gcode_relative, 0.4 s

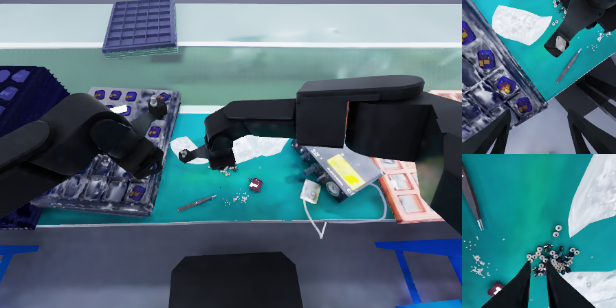R 504 39 49, -2 2 -100, 98 20 -2, 18. L 444 196 202, 13 -11 -98, -64 -76 0, 63. Base. Camera 221 22 603, 50 -3 -87, -5 -100 1

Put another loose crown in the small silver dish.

T1 G91 G1 X12.5 Y25.5 Z-6.7 A-0.4 B-0.6 C2.7 S18.5
T2 G91 G1 X0.0 Y0.0 Z0.0 A0.0 B0.0 C0.0 S63.1
